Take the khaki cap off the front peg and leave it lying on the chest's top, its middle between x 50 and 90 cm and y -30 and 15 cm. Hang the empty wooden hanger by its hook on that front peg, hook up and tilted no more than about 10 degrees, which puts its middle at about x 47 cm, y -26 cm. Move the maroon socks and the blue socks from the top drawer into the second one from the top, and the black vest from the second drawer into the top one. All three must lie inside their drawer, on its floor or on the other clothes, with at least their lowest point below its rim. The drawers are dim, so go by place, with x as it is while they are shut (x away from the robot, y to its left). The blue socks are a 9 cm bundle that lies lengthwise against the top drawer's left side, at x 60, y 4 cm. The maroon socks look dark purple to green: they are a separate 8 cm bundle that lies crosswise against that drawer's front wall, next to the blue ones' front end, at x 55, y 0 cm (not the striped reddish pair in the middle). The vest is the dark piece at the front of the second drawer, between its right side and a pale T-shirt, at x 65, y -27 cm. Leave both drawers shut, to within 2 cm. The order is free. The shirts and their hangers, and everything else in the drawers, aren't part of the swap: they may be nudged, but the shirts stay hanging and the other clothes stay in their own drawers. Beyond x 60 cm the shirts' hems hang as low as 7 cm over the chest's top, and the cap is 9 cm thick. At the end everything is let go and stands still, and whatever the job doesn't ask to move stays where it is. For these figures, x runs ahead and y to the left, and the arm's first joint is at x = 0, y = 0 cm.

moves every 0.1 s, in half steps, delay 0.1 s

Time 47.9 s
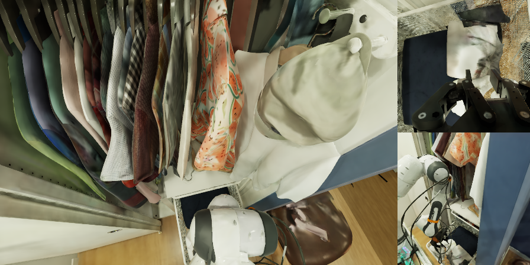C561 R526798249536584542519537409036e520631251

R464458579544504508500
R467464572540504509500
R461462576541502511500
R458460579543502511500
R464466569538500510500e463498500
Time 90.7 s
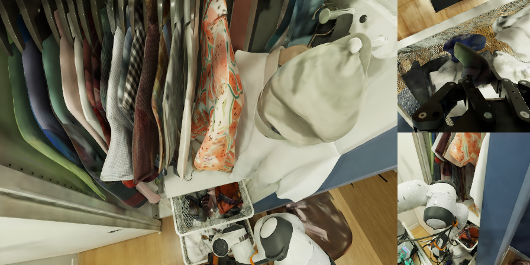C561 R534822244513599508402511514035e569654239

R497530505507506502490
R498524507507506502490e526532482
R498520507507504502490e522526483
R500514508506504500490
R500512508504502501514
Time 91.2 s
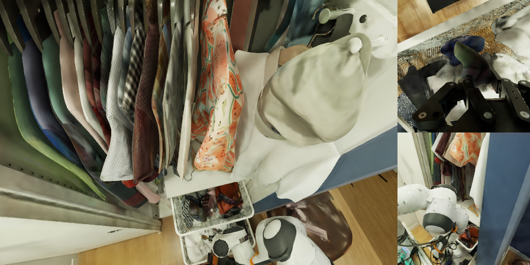C561 R533825243511599508402510517035e571657237

R501510510504500499514
R501510510504500499514
R500508508504500499510
R501506502
R499504498
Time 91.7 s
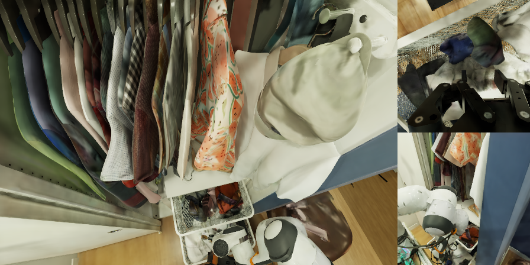C561 R533826245512599510402510516049e572658236

hold
hold
hold
hold
hold
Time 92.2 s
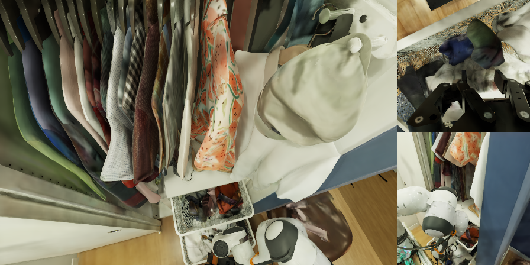C561 R533826244512599510402510517049e572659236

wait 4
R512486499496504495500
R523472500491508490500
R545464497487514483500
R565456496483516478500
R587460492482516474494
R598466486484516473494
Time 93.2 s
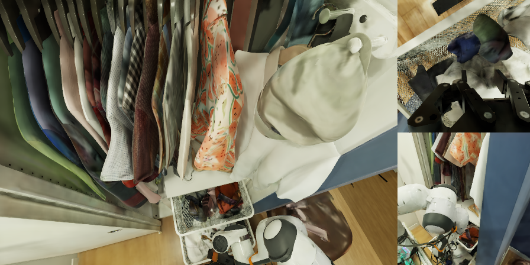C561 R540824245519598503405518527048e571656237

R587474485487512477495
R577484484488508481500
R566494485489506484500
R559500487490504488500
R550502492491502490500
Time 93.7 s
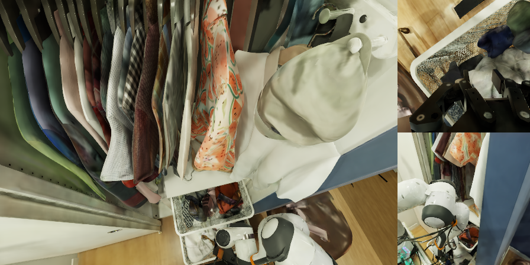C561 R553822244530595497411529534042e569652238

R542504494493500491500
R534506494494500493500
R527508494493498496500
R526510495493498498500
R524514495493498498500
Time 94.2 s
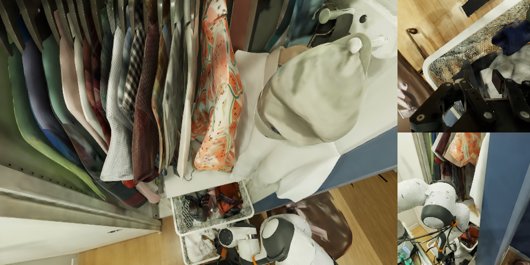C561 R559823244533594496412532535042e569652238

R521516494493498498500
R517516493494498500500
R510512493494498500500
R507510494494498502500
R505508495494498502500
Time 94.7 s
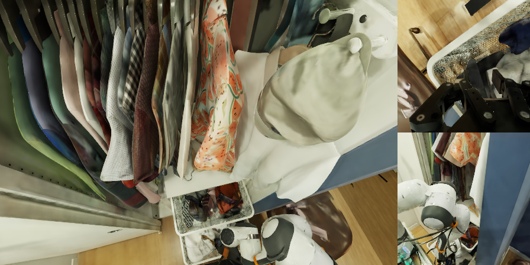C561 R562824244534594496413533536042e570653238

R502506493494498502500
R502506493494498502500
R500506494494498502500
R499504496
hold
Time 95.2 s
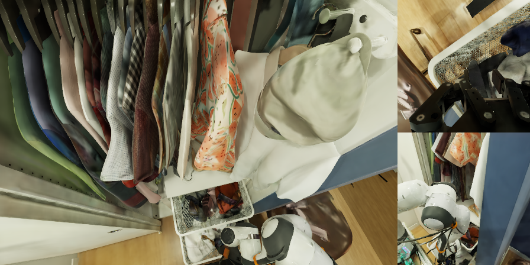C561 R563825243534594494413534534042e570653238

hold
hold
hold
hold
hold
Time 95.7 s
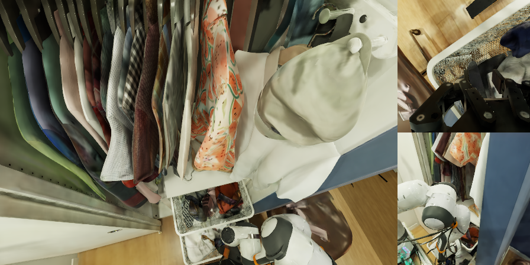C561 R562825243534594493412534534042e570654238

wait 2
R505518496
R510540491
R514554490
R514562490
R513562496
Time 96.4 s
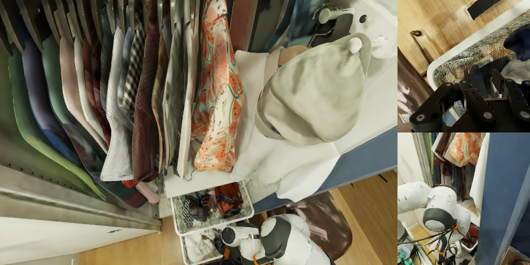C561 R564829241534594492413535534042e570658238

R513558501
R511552503
R509546504
R507532502
R503522503
